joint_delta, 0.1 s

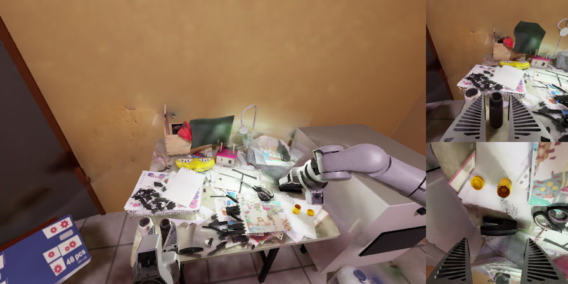R joints -20 -67 -40 -118 -70 42 67, 586 -324 100, 59 -18 -79, 7 98 -17, 118. L joints 114 18 27 -151 0 16 42, 334 180 136, 89 18 -42, 20 -98 0, 50. Base. Camera 49 31 648, 83 1 -55, 3 -100 2

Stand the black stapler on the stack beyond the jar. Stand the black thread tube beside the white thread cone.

done
